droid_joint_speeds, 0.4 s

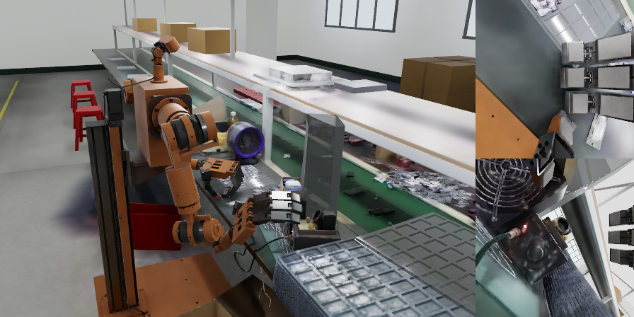R joints 101 -81 -141 -57 -114 130 150, 328 -435 143, 94 -1 -33, 0 100 -2, 114, tips -129 -30 147, -226 -162 111, -204 -195 108, -176 -221 95. L joints -94 -65 -14 100 -88 38 -100, 277 53 3, -12 9 -99, 98 15 -11, 15, tips -133 69 120, -116 87 111, -89 110 112, -65 134 105. Camera -330 -1656 860, 35 87 -34, 93 -37 0

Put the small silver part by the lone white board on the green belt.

[0.00, 0.00, 0.00, 0.00, 0.00, 0.00, 0.00, 0.00, 0.000, 0.000, 0.000, 0.000, 0.000, 0.000, 0.000, 0.000, 0.000, 0.000, 0.000, 0.000, 0.07, 0.06, 0.04, 0.07, 0.08, 0.00, -0.02, 0.88, 0.000, 0.000, 0.000, 0.000, 0.000, 0.000, 0.000, 0.000, 0.000, 0.000, 0.000, 0.000]
